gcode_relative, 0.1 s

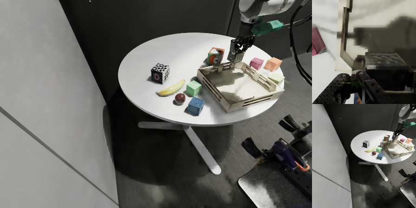R 630 -142 121, 3 1 -100, 5 100 1, 53. Camera 146 532 534, 65 -26 -71, -43 -90 -7

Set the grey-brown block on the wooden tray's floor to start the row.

G91 G1 X1.1 Y1.5 Z-11.8 A0.1 B0.0 C-0.7 S12.8
